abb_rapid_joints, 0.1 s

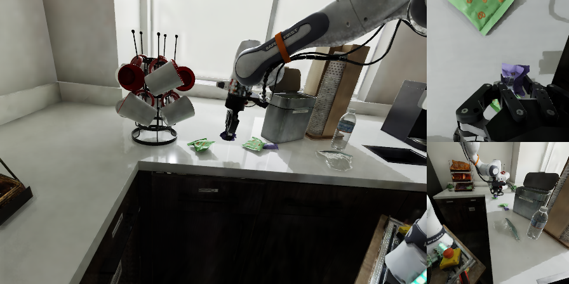R joints 2 21 0 -108 5 132 -50, 642 42 70, 5 7 -100, -75 66 1, 39. Camera 164 656 389, 61 -68 -41, -70 -70 11
MoveAbsJ [2.5,20.5,0.1,-107.8,4.6,132.5,-49.5], vmax, fine, tool0;
g_MoveTo 38.9;

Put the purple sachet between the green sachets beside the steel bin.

MoveAbsJ [3.0,13.0,-2.8,-119.3,4.3,137.3,-37.5], vmax, fine, tool0;
g_MoveTo 0.0;
